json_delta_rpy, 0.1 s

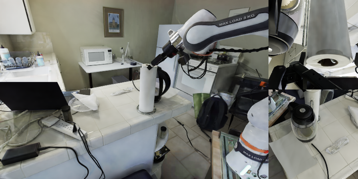R 546 8 276, 66 2 -75, -2 100 1, 88. Camera 275 674 468, 45 -79 -42, -86 -50 3

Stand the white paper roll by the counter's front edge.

{"arm": {"position": {"x": -0.9, "y": 0.0, "z": 0.5}}}
